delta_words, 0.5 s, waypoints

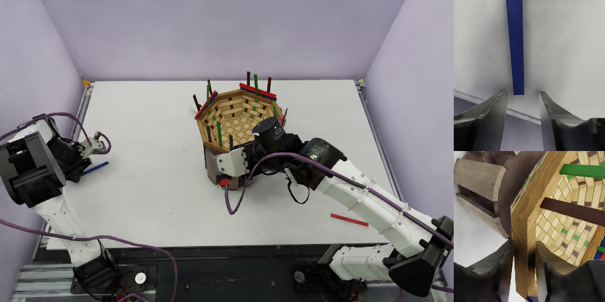R 63 661 428, -52 70 48, -22 -66 72, 19. L -499 911 497, 20 98 9, 52 -3 -85, 31. Camera 927, 1 84 55, 100 -1 0

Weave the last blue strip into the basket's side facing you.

R right 20 down 2 away 18 tipaway 4 ccw 30 tipleft 4 close 19 L left 3 down 5 away 2 tipaway 1 cw 1 open 1
